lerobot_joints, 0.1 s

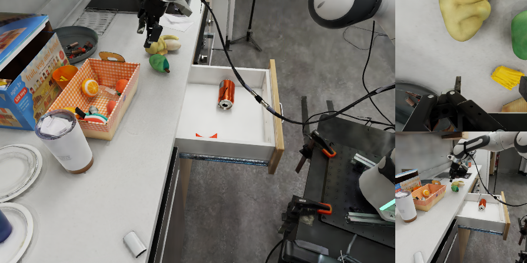R joints -26 58 23 -53 -3 128 -65, 855 -157 291, 38 19 -90, -73 66 -17, 74. Camera 341 538 809, 26 -58 -77, -91 -40 0
{"j1.pos": -26.2, "j2.pos": 57.8, "j3.pos": 23.0, "j4.pos": -53.1, "j5.pos": -3.0, "j6.pos": 128.2, "j7.pos": -65.0, "grip.pos": 84}

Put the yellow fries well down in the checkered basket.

{"j1.pos": -29.3, "j2.pos": 54.3, "j3.pos": 27.9, "j4.pos": -61.7, "j5.pos": 3.3, "j6.pos": 131.6, "j7.pos": -62.0, "grip.pos": 84}
